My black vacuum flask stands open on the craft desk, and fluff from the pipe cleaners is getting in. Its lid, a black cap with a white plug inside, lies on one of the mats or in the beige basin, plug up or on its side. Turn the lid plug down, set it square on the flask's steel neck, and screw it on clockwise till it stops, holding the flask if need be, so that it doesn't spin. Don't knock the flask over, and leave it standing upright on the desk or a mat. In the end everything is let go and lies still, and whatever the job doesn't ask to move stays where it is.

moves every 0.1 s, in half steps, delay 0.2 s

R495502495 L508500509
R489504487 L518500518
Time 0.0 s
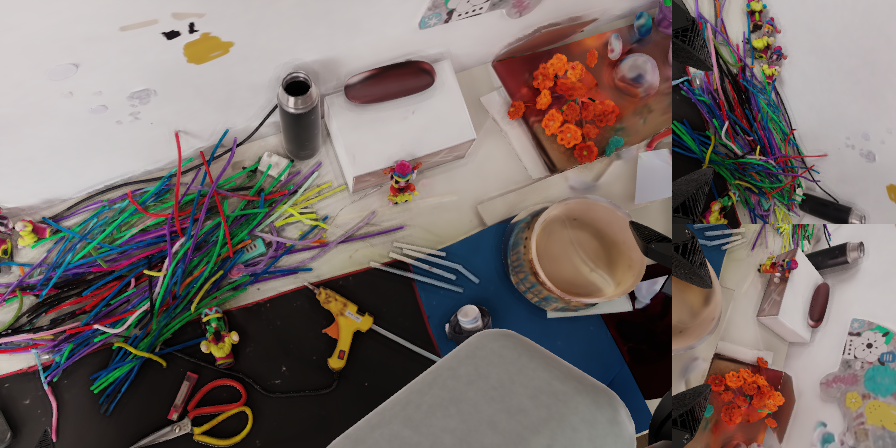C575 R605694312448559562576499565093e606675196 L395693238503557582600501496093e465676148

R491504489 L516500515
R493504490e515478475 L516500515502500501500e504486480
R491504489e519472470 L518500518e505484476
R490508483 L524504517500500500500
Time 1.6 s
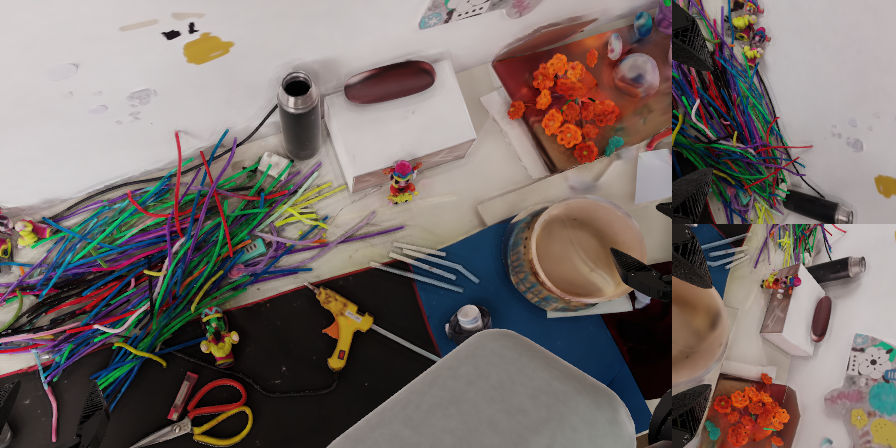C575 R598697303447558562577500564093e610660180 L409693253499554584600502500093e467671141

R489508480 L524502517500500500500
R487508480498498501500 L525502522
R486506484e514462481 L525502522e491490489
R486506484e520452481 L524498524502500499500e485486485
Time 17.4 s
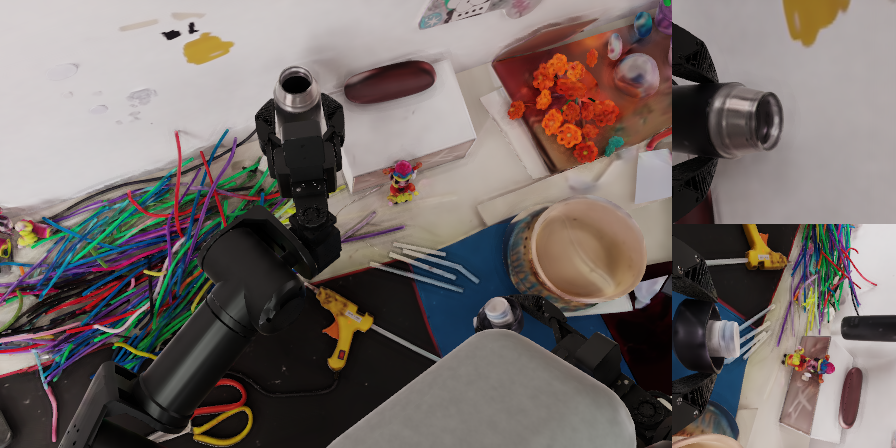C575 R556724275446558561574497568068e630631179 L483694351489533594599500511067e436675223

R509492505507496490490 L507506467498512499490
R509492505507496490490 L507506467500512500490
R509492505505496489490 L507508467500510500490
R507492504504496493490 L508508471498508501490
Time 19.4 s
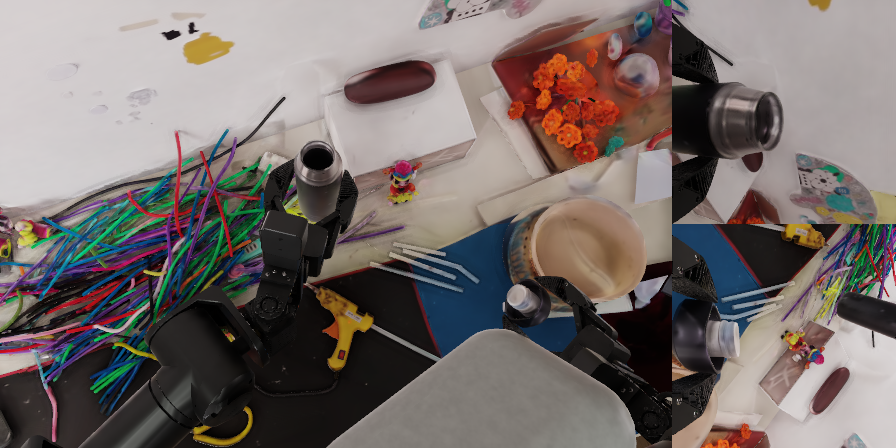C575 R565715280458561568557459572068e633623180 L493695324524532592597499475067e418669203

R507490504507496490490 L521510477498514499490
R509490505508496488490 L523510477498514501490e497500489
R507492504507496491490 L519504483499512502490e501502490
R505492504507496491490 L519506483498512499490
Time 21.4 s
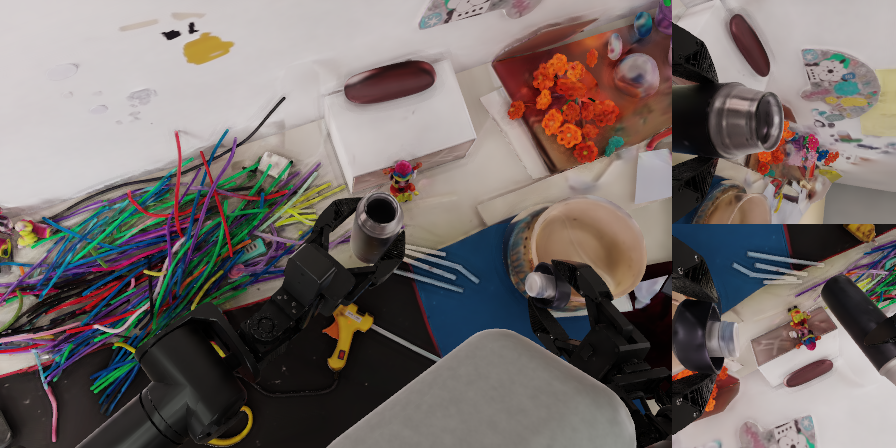C575 R570706286466552578525425561068e632618178 L516698306564532570574499433067e414666201

R503492503507496491490 L519506483500512500490e505506497
R503492503507496491490 L519508483498512499490
R503490505509494492490e487500488 L522508481498512499490
R503490505509494490490e487502486 L524508482498514499490
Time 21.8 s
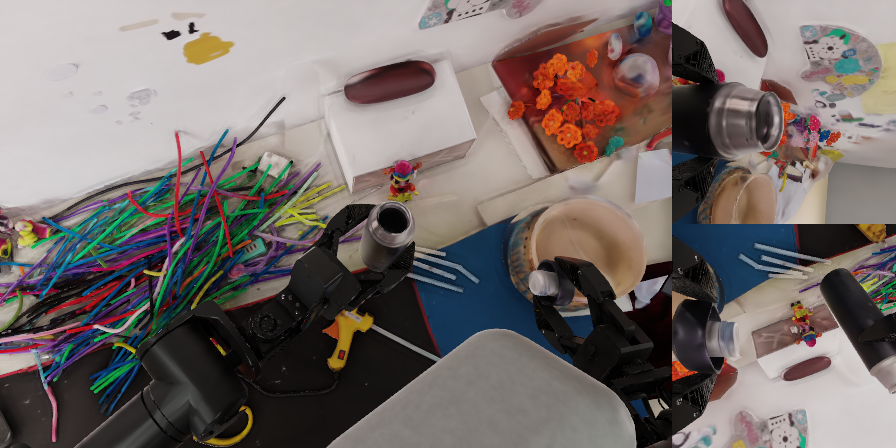C575 R571704287467550580518420557068e632617178 L521699303570532563567500426067e414666202

R509492507509496490490 L526506480500514500490
R507490506509496490490 L524504482500514500490
R505492505509496492490 L520504481498512499490
R505494504509496492490 L519506485498512499490
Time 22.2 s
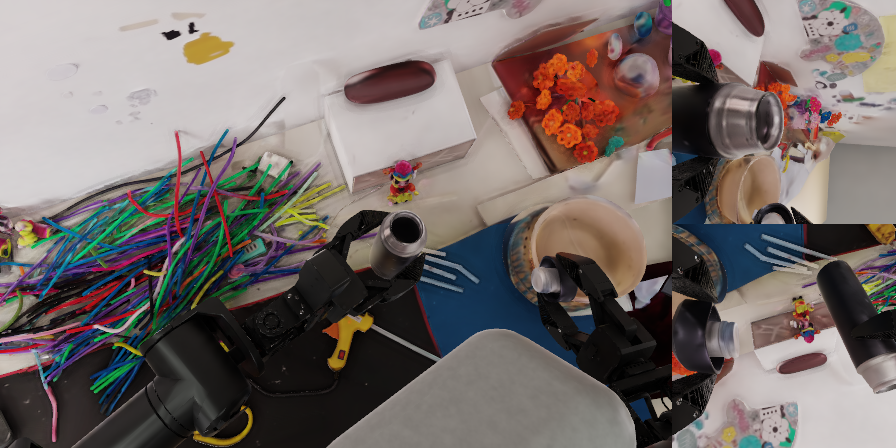C575 R571701288467546582511415552068e631617177 L525700299576532556560500420067e415666203

R505492504509494492490 L524506482500514500490
R505490505509494492490e490500491 L524506480500514500490
R505490505509494490490e489502488 L524506480498514499490
R509492507509496490490 L524506480498514499490
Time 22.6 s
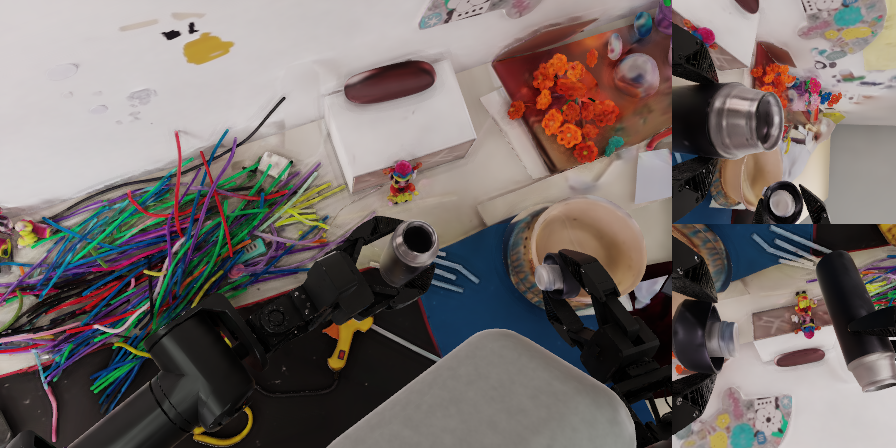C575 R572698289465542584503411546068e630616177 L530700295582532548551500414067e415666205

R505492505509496492490 L521504485500512500490
R505492505509496492490 L521504483500512500490
R505490505509494492490 L522506481498512499490e511510505
R505490505510494493490 L524506480498514499490e513510506
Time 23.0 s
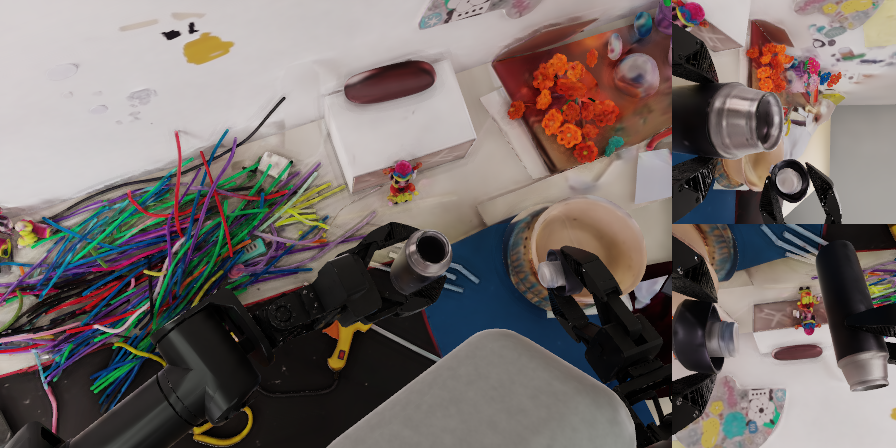C575 R573697290465540585497409541068e630616176 L534701292585532541544500410067e416667207

R505492504511494491490e495500495 L524506480498514499490
R503492503509494490490 L524506480498514499490
R505492505508496494490 L519506483500512500490
R505492505508496494490 L519506485500512500490
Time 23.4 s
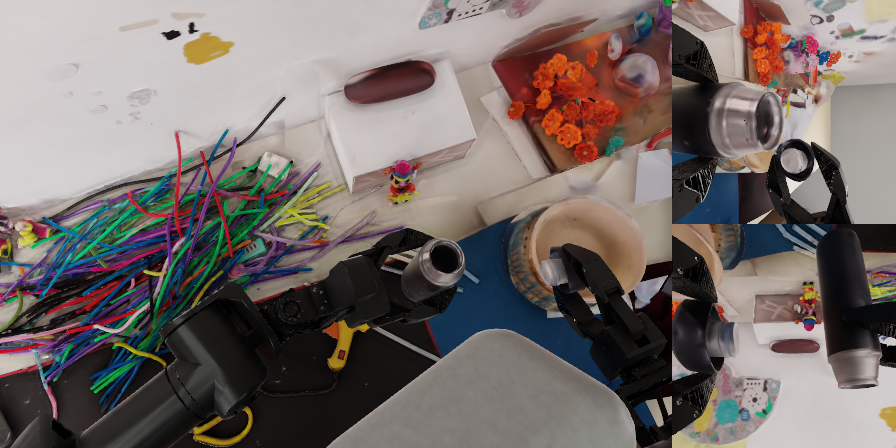C575 R573694291463535586489407534068e630616176 L539702288589533531533499406067e419668210

R505492504509494492490 L522506481498512499490
R503490505511492491490 L526504480498514499490
R503492503511492491490 L527504479498514499490
R503492503509494492490 L524506480500514500490
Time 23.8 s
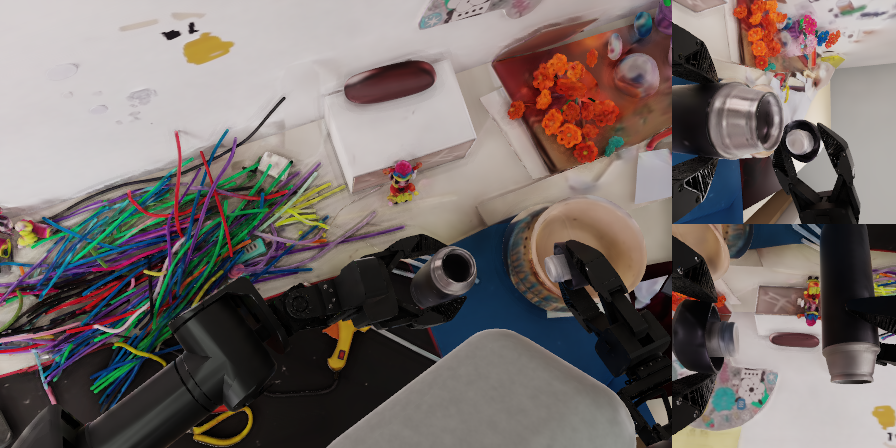C575 R574692292461531587483405527068e630616176 L543702285592533523525499403067e420669212

R503494503508496494490 L519506483500512500490
R501494502508494494490 L519506483498512499490
R503494503509494492490 L524504482498514499490
R503490503511492491490e495504496 L526504480500514500490
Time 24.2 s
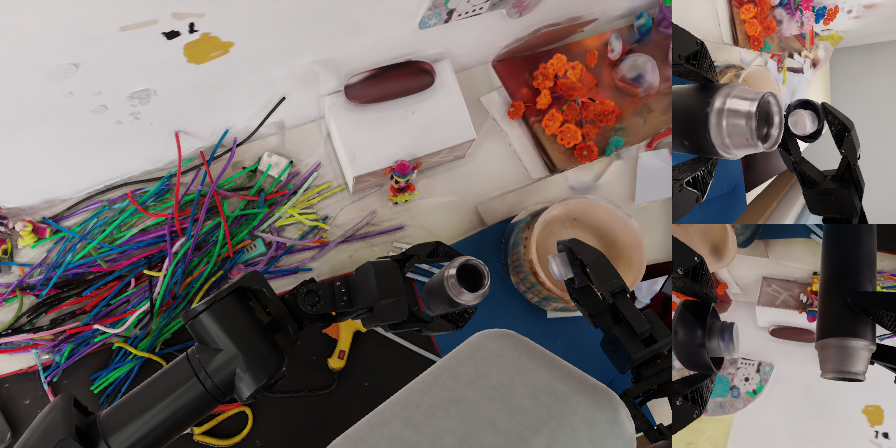C575 R574690293460528587478405521068e630616176 L547703282593532516517499401067e422669215

R503492503510492493490 L524504480500514500490
R507492506510494493490 L525506478498514499490
R503494503508496494490 L519506483498512499490e519510507
R501492502511492491490 L519508483498512499490
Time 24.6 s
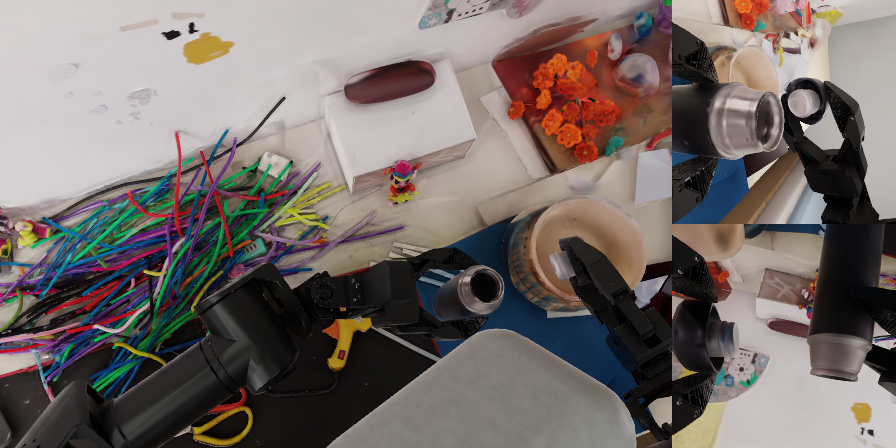C575 R574689293456524587472405513068e630616176 L552704278594532507507499400067e425670219

R501488502513490489490 L521512483498512499490
R503488505516488488490 L523514479498512499490
R501492502513490491490 L517512484498510499490
R502490501516488488490 L509518490
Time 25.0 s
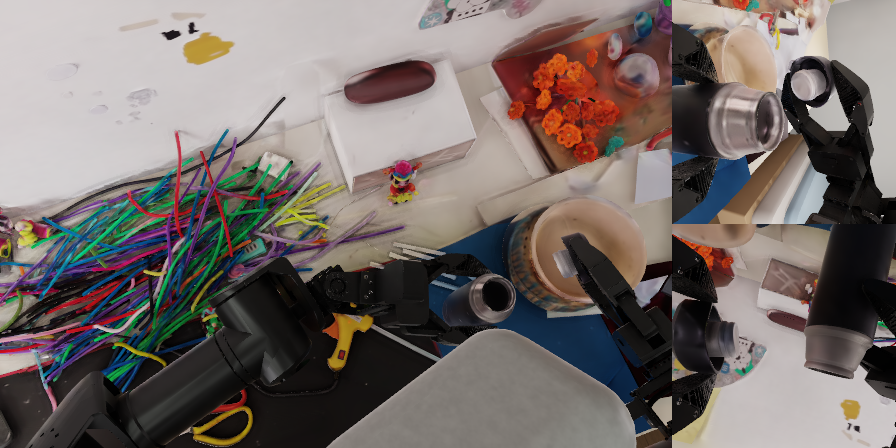C575 R574686294452520586466406503068e631616177 L556705275595532498498499400067e429671221

R500486500521484483490 L505528495
R501490502516488488490 L504524495
R498488501518486488490 L502522492
R490484497525480484490 L502520494
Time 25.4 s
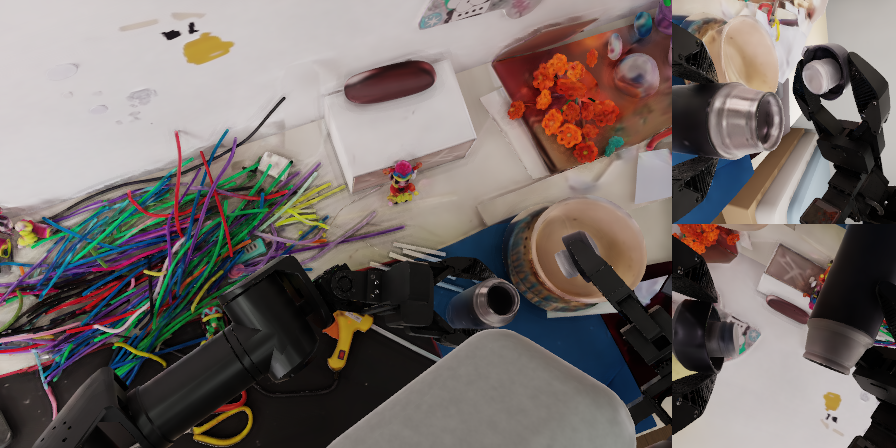C575 R574683294445514583457410487068e632617179 L558709274594533495495499400067e431672222

R488482497528478481490 L502518494
R485482496526478482490 L502512494
R481482495526476482490 L502506494
R479484494526476482490 L502506494
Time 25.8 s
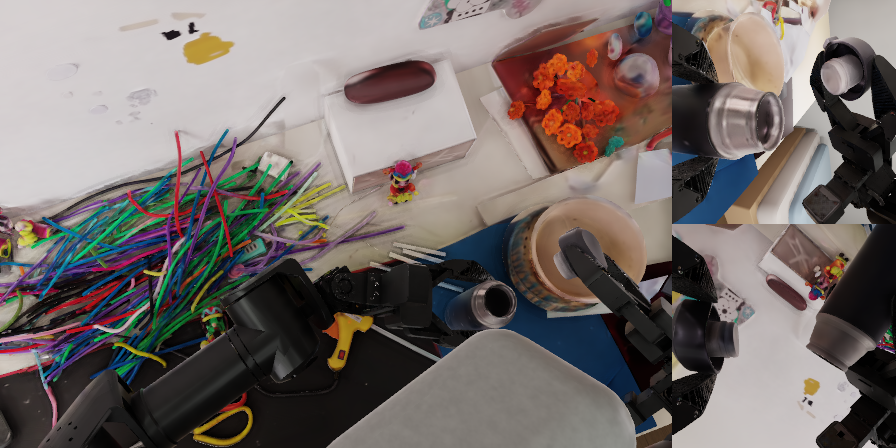C575 R571679292434506575452420464068e634619181 L558711274595532495495500400067e432673222

R490492497515486490490 L502506494
R488492497515486490490 L502506494
R479490492520480487490 L500506494
R485492496515486490490 L499506496
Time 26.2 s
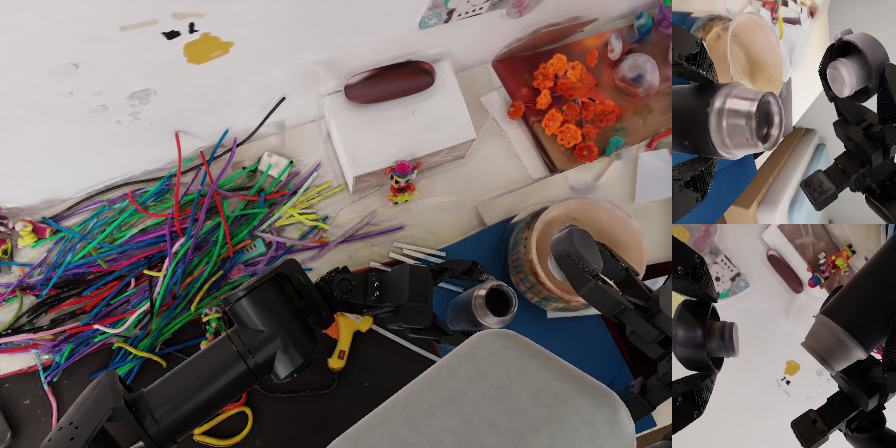C575 R567677291425503567451430448068e636620183 L558711274595532495495500400067e432673221

R487494496515484490490 L499504496
R480494490523478486490 L499504498
R487494496517486490490 L499504498
R487498496515484492490 L499504498
